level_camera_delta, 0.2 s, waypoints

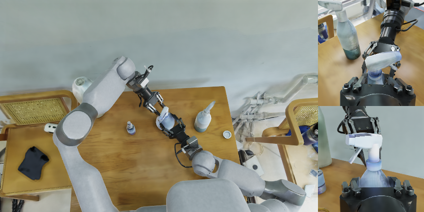R 27 1127 448, -54 26 80, 83 -1 56, 65. L 24 1086 447, 58 71 -40, -61 6 -79, 31. Camera 1198, 0 91 41, 100 0 0

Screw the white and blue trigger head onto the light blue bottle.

R500503499500500501522 L501500499500501500514
